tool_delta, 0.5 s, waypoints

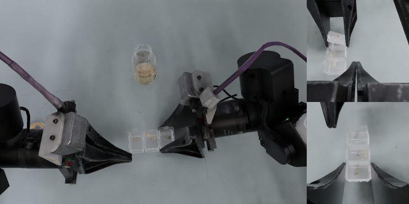R 9 428 157, -96 26 -7, -6 5 100, 38. L -59 397 113, 98 20 4, 4 -1 -100, 0. Camera 459, -2 88 48, 100 3 0

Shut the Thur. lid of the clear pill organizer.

R498505503497498497462 L501499500502501500500
